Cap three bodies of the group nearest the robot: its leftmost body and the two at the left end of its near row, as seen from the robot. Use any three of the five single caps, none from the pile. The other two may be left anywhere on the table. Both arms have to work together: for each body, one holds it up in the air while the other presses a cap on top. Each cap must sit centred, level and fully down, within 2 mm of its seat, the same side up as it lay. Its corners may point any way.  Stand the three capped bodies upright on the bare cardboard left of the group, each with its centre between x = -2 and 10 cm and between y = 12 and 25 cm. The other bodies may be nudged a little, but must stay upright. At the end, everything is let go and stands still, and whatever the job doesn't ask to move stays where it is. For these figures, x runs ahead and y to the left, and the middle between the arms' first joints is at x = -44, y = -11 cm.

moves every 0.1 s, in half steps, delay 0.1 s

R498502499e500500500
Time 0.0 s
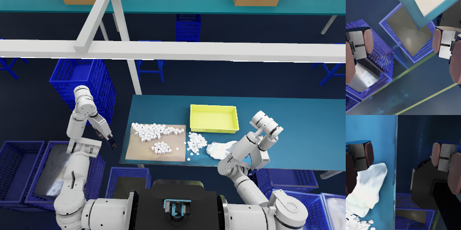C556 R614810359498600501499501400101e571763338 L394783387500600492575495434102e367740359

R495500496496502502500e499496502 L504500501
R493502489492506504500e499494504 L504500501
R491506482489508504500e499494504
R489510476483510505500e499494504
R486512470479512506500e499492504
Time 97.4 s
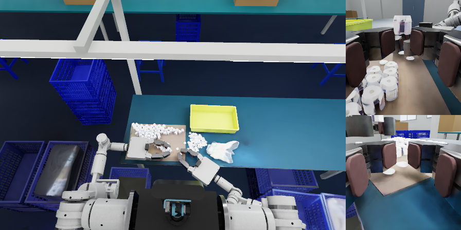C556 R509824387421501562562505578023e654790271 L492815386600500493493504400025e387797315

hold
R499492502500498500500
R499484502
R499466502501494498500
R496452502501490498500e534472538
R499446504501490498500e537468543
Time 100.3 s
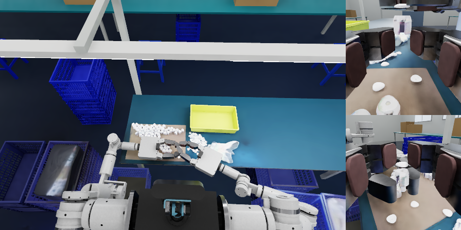C556 R507799388414502550550504586023e668777287 L510813386600501493493503400025e397798315

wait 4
L500498500
L500496500
L500492500
L500490500
L500490500
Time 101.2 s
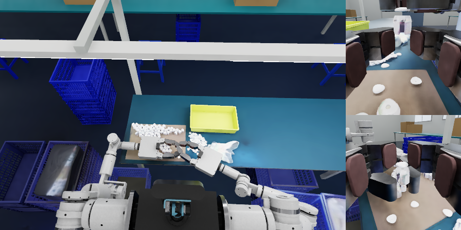C556 R507799388414502550550504586023e668777287 L510812386600501493493503400025e397798315

L498490499
R500504500 L500494500
R502508501
R500506500
hold
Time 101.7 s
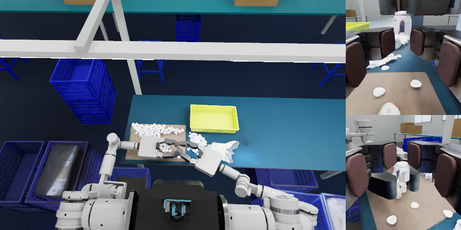C556 R507799388414501550550504586023e668777287 L511811386600501493493503400025e397798314

hold
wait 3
R500502500
R500504500
R500506500
R500508500
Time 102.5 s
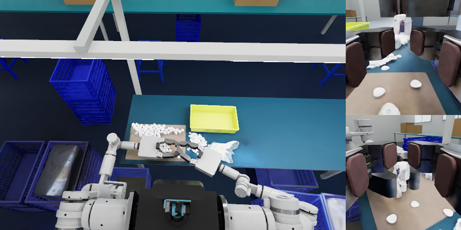C556 R507799388414501550550504586023e668777288 L510811386600501493493503400025e397798314

R500508500
R500506500
R500504500
hold
hold
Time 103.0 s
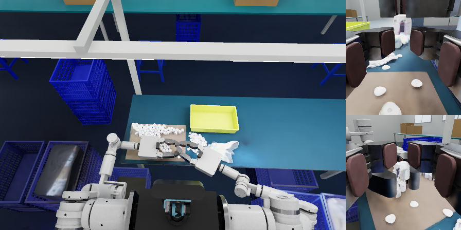C556 R507800389414501550550504586023e668776289 L510811387600501494494503400025e397798314

hold
R501504498
R500504500
R500506500
R500506500
R500504500
hold
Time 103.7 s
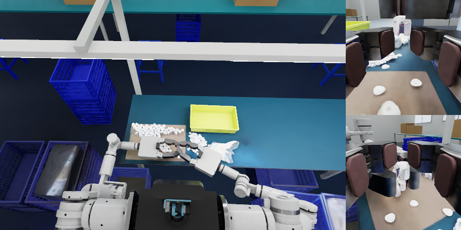C556 R507800389414501550550504586023e668776290 L510812387600501494494502400026e397799314

hold
Re504494508
Re504494508
hold
hold
hold
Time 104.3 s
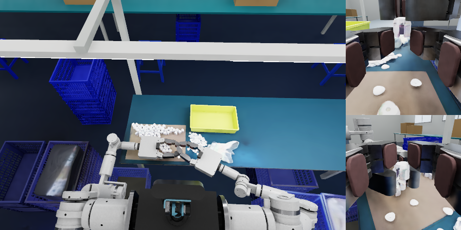C556 R507801389414501550550504586023e668776290 L511812386600501494494502400025e397799314

hold
R500504500
R500504500
R500508500
R500508500
R501506498
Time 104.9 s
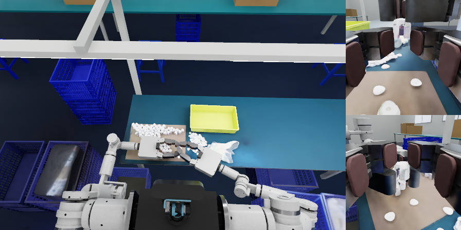C556 R507801389414501550550503586023e668775291 L510812386600501494494502400026e397799314

hold
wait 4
R500498500
R498496499
R499490502
R500488500
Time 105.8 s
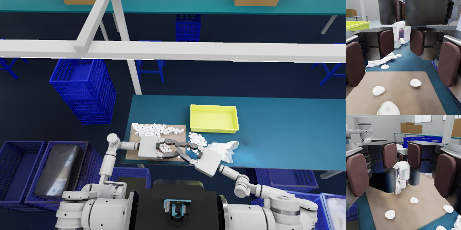C556 R507802389414501550550504586023e668775291 L511811386600501494494503400026e397799314

R500486500500500500529
R500486500500500500529
R500478500500500500507
R500472500
R500472503502500501540 L486500501
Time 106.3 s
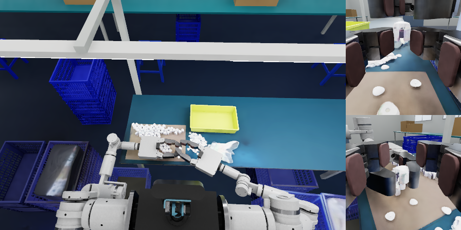C556 R507799389414503550550503586050e668776289 L511811386600501494494503400026e396798314

R500478503502500501540 L475502503
R500488500500500500522 L437508508501498506500
R500488500500500500512 L400510511501496508500
R500490500 L383512513501494508500
R500490500 L378516514501492508500
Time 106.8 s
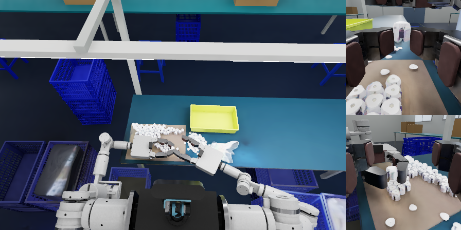C556 R507795389413503550550503587101e667778286 L495812388600505495495504400025e388797314

R487496500e472534472 L378514514501492508500
R473500498 L378514514499494507500
R439516496497500497500 L376512515499494507500
R409524495497498495500e351608430 L378516514501494508500
R399520495e342588443 L382514515501494508500
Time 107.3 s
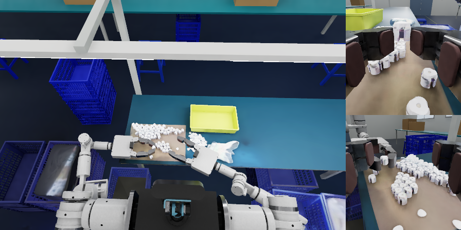C556 R497798387413506549549502587101e653790278 L462815391599512501500503400025e371793313

R397520496497500500500 L386516513499494507500
R395526492495498496500 L413526509
R394524494495498496500 L438534506
R394524494497498497500 L465534505
R395526492497496497500 L486534504
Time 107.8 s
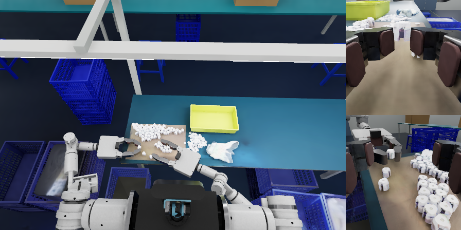C556 R467807386413511547548503588101e616804270 L437823394599515505504504400025e360786317

R407528494 L496526502e506498508
R417528497497498497500e413498499 L500520500e507502504
R445532501e443498503 L500512500499500502511
R470526509 L500506500499500502511
R485526509
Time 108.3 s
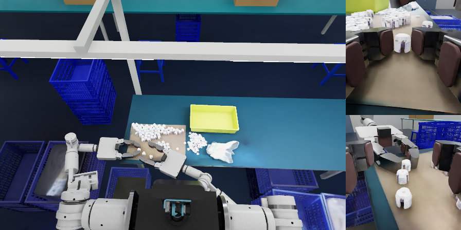C556 R449817385412514545546504589101e599805271 L437827393599516504503504400036e360784320

R491516505
R496508502 L498500499500500500514
L498498499500500500515
L500482500500500500505
L500466500
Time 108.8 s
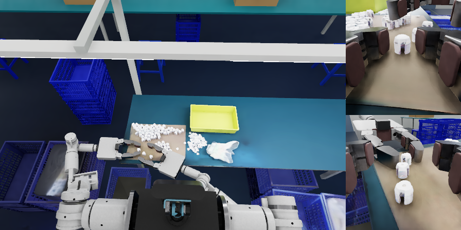C556 R448819386412514545546504589101e599805273 L437826393599516504503504400051e359784319

L495462496501500498540
Re511500509 L489464491501500498540
Re512500510 L477476481500500497522
L469490475501500496510
L467496473501498496500
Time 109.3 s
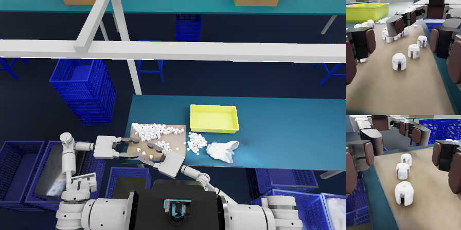C556 R448819386412514545546504589101e600805274 L434818391599514504503504400098e358785316

L468494476499498494500
L478498482
L488498493
L494498498
hold
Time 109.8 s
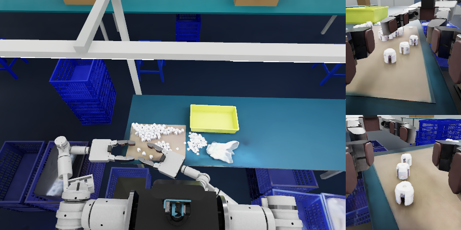C556 R448819386412514545546504589101e600805274 L428817386599511505504504400100e355785313

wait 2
R499500502500500500460
R499502502500500500460
R496504502500498500485
R495504503502498501490
R496506505
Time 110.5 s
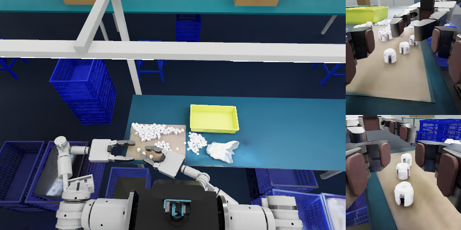C556 R447819386411513545545504589050e600805276 L428817386599511505504504400100e355785313

R495510503
R492514504
R492518504
R493520502e511496527
R495520503e511496527
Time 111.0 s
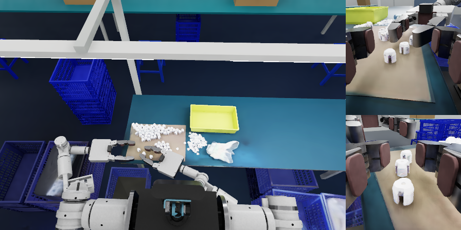C556 R445823387411512545546505589051e602804280 L428817386599511505504504400100e355785313

R496516502
R499504502
hold
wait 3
R498502499e504498511
R497502500e502498510
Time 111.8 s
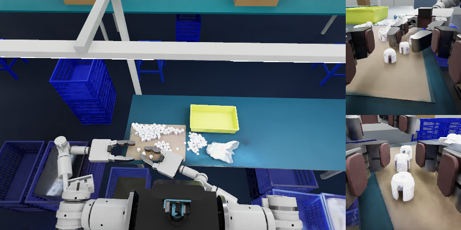C556 R445825387411513545545504589051e603804283 L428817386599511505504504400100e355785313

R496504499
R497500500
R497500500500498500476
R499500502500498500476
Re494502492
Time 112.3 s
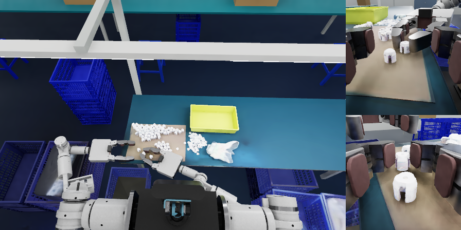C556 R444825387411513544544504590027e604804284 L428817386599511505504504400100e355785313

Re492502488
R502496501
hold
hold
hold
